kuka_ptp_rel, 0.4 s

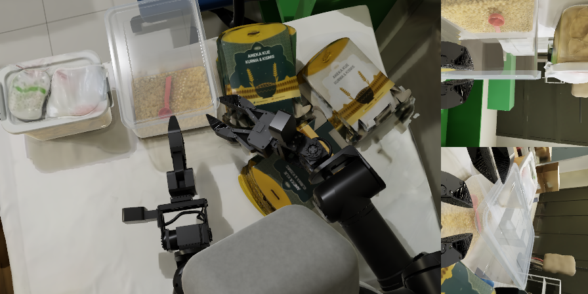R joints 10 -16 16 -114 -4 21 25, 455 -26 121, 69 66 -31, 69 -73 0, 39. L joints 24 1 -27 -109 82 -21 -5, 438 69 145, 99 -8 -7, 7 1 100, 12. Camera 147 35 1136, 21 -5 -98, -23 -97 0

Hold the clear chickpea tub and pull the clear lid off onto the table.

R: PTP_REL {A1 -0.07, A2 -0.01, A3 0.05, A4 -0.22, A5 0.08, A6 0.36, A7 -0.14}
R: GRIP(34.1)
L: PTP_REL {A1 -0.09, A2 0.02, A3 0.03, A4 -0.04, A5 0.00, A6 -0.01, A7 0.06}
L: GRIP(0.0)
